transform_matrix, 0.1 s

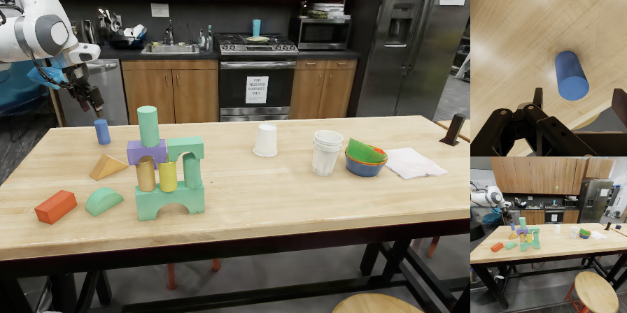R 809 41 115, 21 -12 -97, 50 86 0, 72. Camera -56 -476 487, 87 7 -50, 9 -100 3
matrix: -0.838 0.504 0.209 0.809 0.489 0.864 -0.121 0.041 -0.241 0.001 -0.971 0.115; gripper: 0.072

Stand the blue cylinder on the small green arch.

matrix: -0.839 0.502 0.207 0.810 0.488 0.865 -0.120 0.041 -0.240 0.000 -0.971 0.110
